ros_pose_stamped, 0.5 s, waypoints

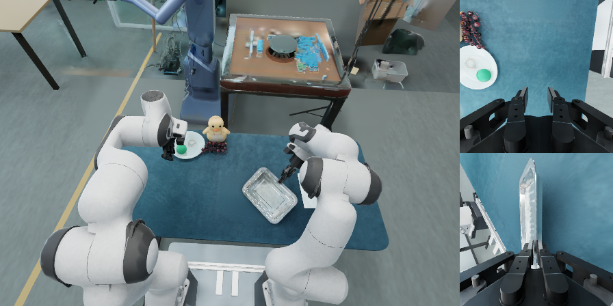R 465 -261 105, -46 51 -73, 48 -55 -68, 5. L 446 251 337, -1 0 -100, -100 2 1, 30. Camera -128 0 1212, 56 0 -83, 3 -100 2
right_pose: {position: {x: 0.4652, y: -0.2608, z: 0.1052}, orientation: {x: -0.870, y: -0.328, z: 0.133, w: 0.343}}
right_gripper: {position: 0.0054}
left_pose: {position: {x: 0.4465, y: 0.2510, z: 0.3375}, orientation: {x: 0.700, y: -0.714, z: -0.002, w: 0.005}}
left_gripper: {position: 0.0299}

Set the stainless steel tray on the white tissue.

right_pose: {position: {x: 0.4707, y: -0.2491, z: 0.1125}, orientation: {x: -0.866, y: -0.320, z: 0.135, w: 0.359}}
right_gripper: {position: 0.0000}
left_pose: {position: {x: 0.4464, y: 0.2510, z: 0.3374}, orientation: {x: 0.700, y: -0.714, z: -0.001, w: 0.004}}
left_gripper: {position: 0.0296}
